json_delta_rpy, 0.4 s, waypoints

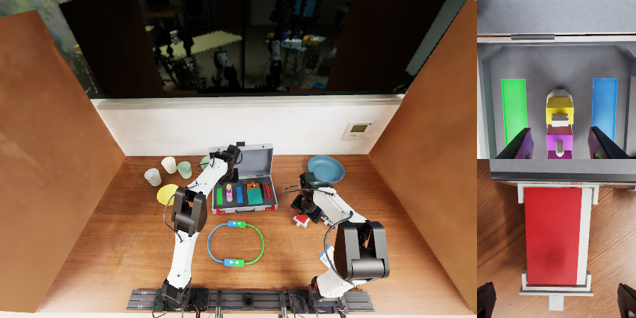R 313 -263 88, 13 -12 -98, -65 -76 1, 77. L 477 93 112, 28 2 -96, 8 -100 0, 37. Camera -75 20 878, 68 2 -74, 1 -100 -2

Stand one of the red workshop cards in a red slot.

{"right": {"position": {"x": 7.0, "y": -7.0, "z": -22.0}, "rotation": {"roll": 0.0, "pitch": 0.0, "yaw": -0.6}, "grip": 0.83}}
